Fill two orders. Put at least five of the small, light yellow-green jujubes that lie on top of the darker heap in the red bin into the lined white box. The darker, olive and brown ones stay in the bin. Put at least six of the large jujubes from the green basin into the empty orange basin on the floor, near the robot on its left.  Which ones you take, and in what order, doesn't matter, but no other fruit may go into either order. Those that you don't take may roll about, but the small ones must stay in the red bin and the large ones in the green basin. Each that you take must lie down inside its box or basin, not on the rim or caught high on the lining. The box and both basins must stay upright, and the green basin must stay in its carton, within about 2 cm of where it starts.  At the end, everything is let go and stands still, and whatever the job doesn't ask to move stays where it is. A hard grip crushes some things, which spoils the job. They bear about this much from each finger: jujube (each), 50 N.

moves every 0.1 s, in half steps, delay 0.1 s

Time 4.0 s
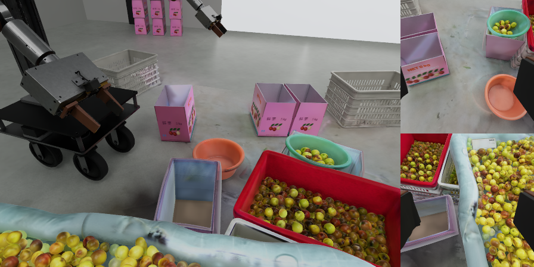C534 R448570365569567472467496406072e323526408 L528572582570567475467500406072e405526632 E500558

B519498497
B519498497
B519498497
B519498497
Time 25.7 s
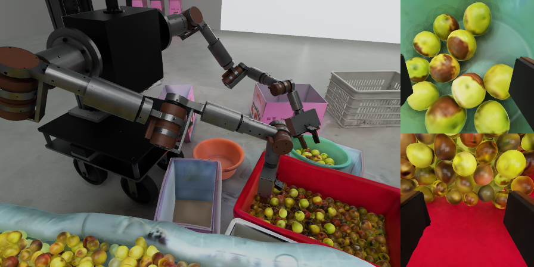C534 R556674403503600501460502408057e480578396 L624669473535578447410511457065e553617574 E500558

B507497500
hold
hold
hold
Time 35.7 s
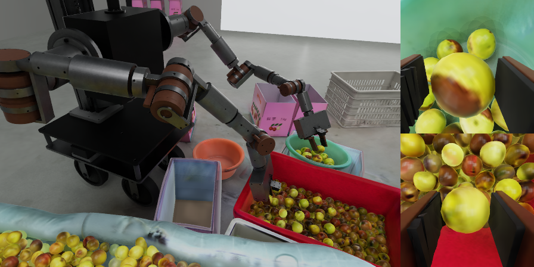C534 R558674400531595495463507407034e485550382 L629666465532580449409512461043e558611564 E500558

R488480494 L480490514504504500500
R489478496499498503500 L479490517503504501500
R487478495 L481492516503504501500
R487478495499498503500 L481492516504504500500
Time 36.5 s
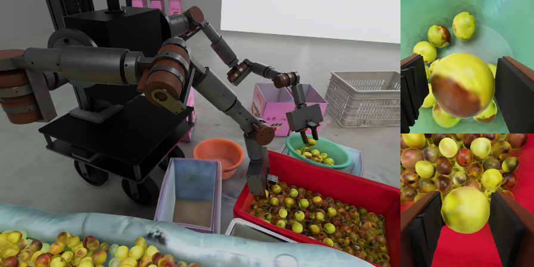C534 R553665398527596495466505406034e483540379 L621661472528583451406514468043e559611572 E500558

R486480498 L480490514504504500500
R485480496499498503500 L480490514503504501500
R487480495 L481490516503504501500
R485482496499498503500 L481492516504504500500
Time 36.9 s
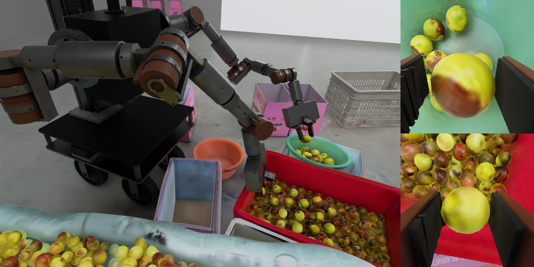C534 R549662398525597495467503406034e482535378 L617659474527584453405514471043e559611575 E500558

R480484496 L481494516504506500500
R480486496499498503500 L478494515
R480486496 L479492517503504501500
R483484497499498503500 L479492517504504500500
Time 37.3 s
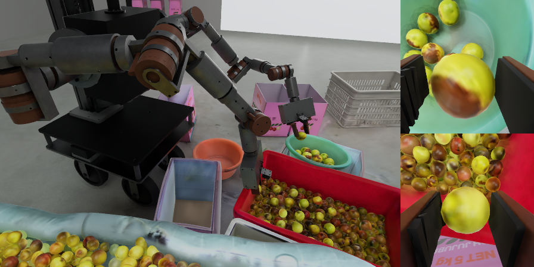C534 R545658397523597495469502405034e481530377 L612657478524586454404514475043e559610579 E500558

R483484497e494484487 L483492515504504500500
R480488496499498503500 L480496514503504501500
R477492498500498504500 L478496515503504501500e494508512
R478492499 L476498516504504500500
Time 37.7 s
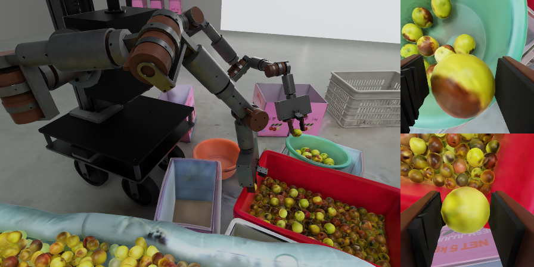C534 R541655396521598494470501405034e480526375 L608655481523587456403515478043e560609582 E500558

R478492499499498503500 L478496515504506500500
R477492498 L477496513503506501500
R479494497499498503500 L478496515503504501500
R475498499 L478500515504504500500
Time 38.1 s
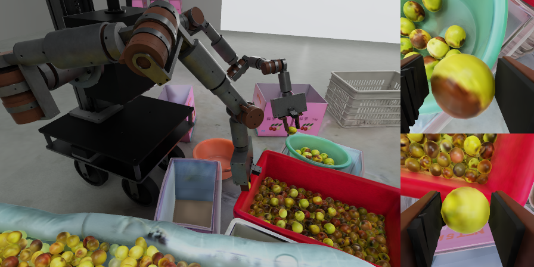C534 R535653396518598494471500404034e478523375 L602654485521588458403515483043e559610585 E500558

R476500500501498502500 L478502515
R476502500500496504500 L476502516503504501500
R478502499 L476502516505506502500
R476502500499498503500 L478502515504504500500
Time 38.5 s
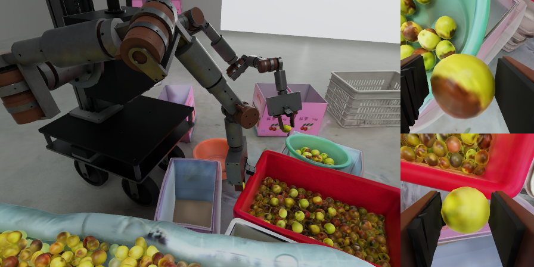C534 R530653396516598494473499404034e477520374 L597654488519589460402515486043e559610588 E500558

R475502499 L478502515503504501500
R476506500499498503500 L476506516503504501500
R476508500 L478506515504504500500
R478510501499498503500 L477508513504504500500
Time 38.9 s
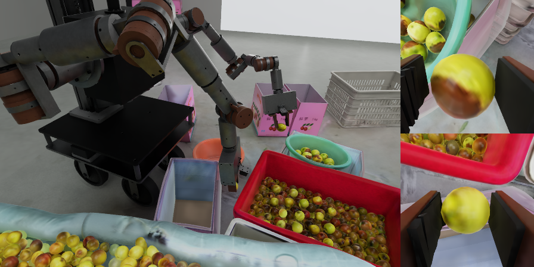C534 R525654396514599494475498403034e477519374 L593655491517590461402515490043e558610590 E500558

R478510501 L477508513503504501500
R477510502500498504500 L476510516504504503500
R476510500 L478508515504504500500
R478512500499498503500 L479510512504504500500
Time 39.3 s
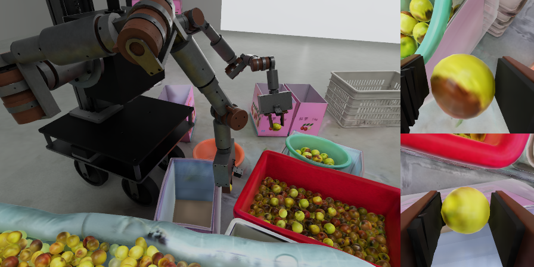C534 R520656396512599494476497403034e476519375 L587656494515592464401514494043e558610593 E500558

R477512502 L477512513503506501500
R478514504499498503500 L477512513503506501500
R477514502500498504500 L477514513504504500500
R478514501500498504500 L479514512504504500500
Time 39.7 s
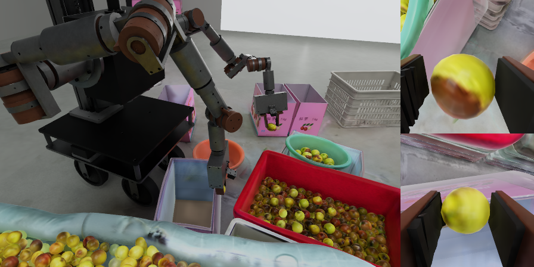C534 R515658397510599493477496403034e477519376 L582658497514593465401514498043e557611595 E500558

R480514500 L479514512
R478516501499498503500 L479514512503504501500
R479516503 L479518512505506502500
R479516503499498503500 L480518509504504500500
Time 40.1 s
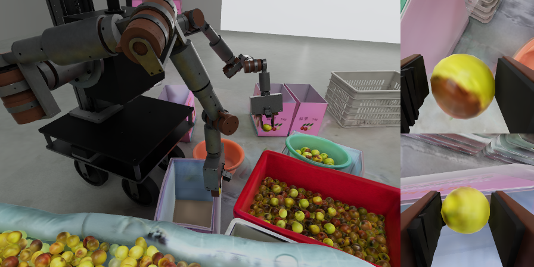C534 R511661397508599493479495402034e477520377 L578661500512594468401513501043e555612597 E500558

R478514501497496504500 L480516509504504500500
R479514503499498503500 L478516510503504501500
R479516503500498504500 L480516509503504501500
R478516501 L481520511504504500500
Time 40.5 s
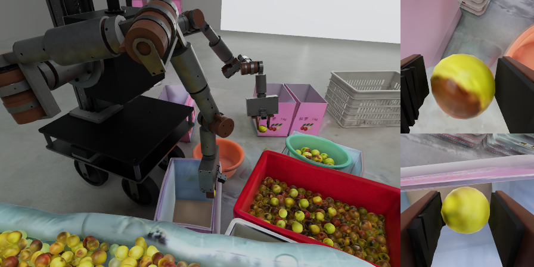C534 R506664398506600492480494402034e478521379 L574665502511595470401513504043e554613598 E500558

R479516503 L483520510504504500500
R479516503499498503500 L480520509504506503500
R478516501498496505500 L482520509503506501500
R478516501 L482520509504504500500
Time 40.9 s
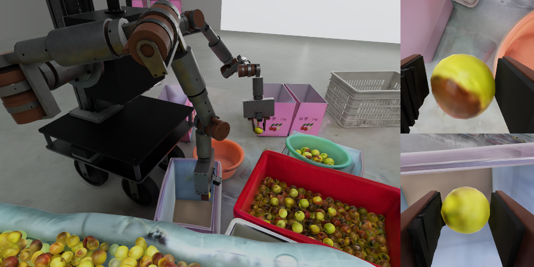C534 R502668398504600492482493402034e478523381 L570669504509596473401512508043e553614599 E500558

R479516503 L480520509
R481514502499498503500 L483518510503504501500
R481516502500498504500 L481520511504506500500e500498504
R479518503500498504500 L480520509504504500500
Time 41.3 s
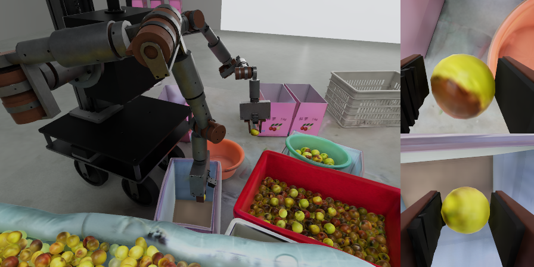C534 R497671399502600492483492402034e479525383 L566673506508596475401512512043e552615600 E500558

R479518503 L480520509504504500500
R481518502499498503500 L482520509503504501500
R480516500 L482520509504504503500
R481518502499498503500 L482520509505504502500
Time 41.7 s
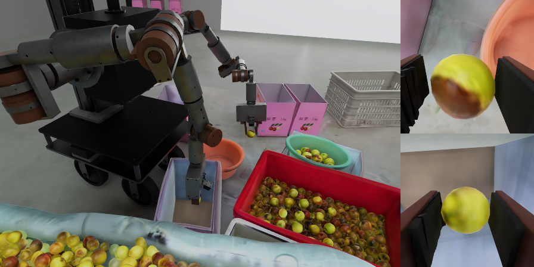C534 R493674399500600491485491402034e480528384 L562677508507597478402511515043e551616601 E500558

R481520502498496505500 L482520509504506500500
R481520502 L480520509503506501500
R483520501 L480520509503504501500
R483520501499498503500 L482520509504504500500
